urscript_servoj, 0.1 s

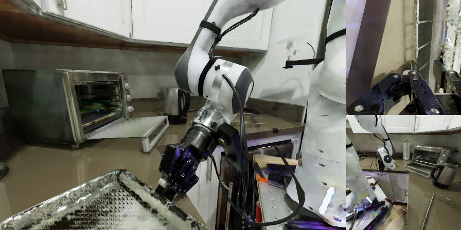R joints -8 -2 32 -162 122 137 -67, 353 261 25, 30 76 -58, 23 53 81, 27. Camera 228 525 264, 35 -91 -23, -93 -37 1
servoj([-0.1403, -0.0348, 0.5574, -2.8206, 2.1372, 2.3965, -1.1708])
rq_move(177)

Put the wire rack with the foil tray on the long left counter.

servoj([-0.0928, -0.0816, 0.6036, -2.7936, 2.1188, 2.5561, -1.0505])
rq_move(161)
